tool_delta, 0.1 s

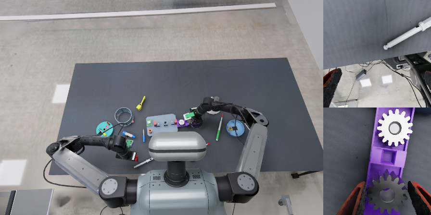R 182 1135 405, -27 96 -6, -29 -2 96, 41. L -214 1062 131, 6 98 -18, 98 -9 -17, 92. Camera 1189, -2 92 40, 100 2 0

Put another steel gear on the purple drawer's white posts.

R499500506499500501459
